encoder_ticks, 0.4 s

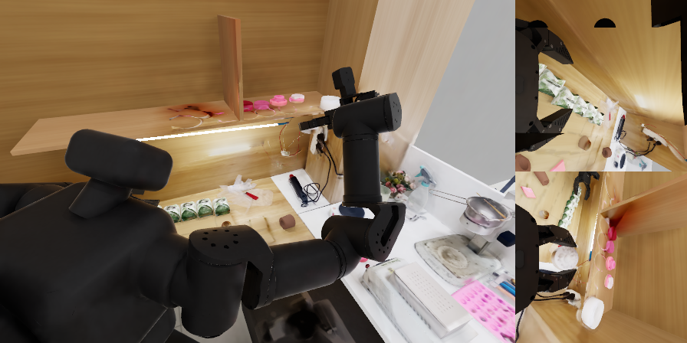R joints -70 -41 20 -90 -18 70 72, 626 -211 444, 48 72 -50, 84 -55 0, 59. L joints 29 16 37 -150 14 64 -38, 372 333 117, 77 -24 -59, -27 -96 3, 108. Camera -157 -373 799, 74 33 -58, 41 -91 0
1251,1578,2272,1026,1843,2841,2864,59,2378,2228,2465,347,2210,2775,1620,108

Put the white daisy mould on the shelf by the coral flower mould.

991,1667,2425,1369,1915,2715,2978,19,2378,2228,2465,347,2210,2775,1620,108
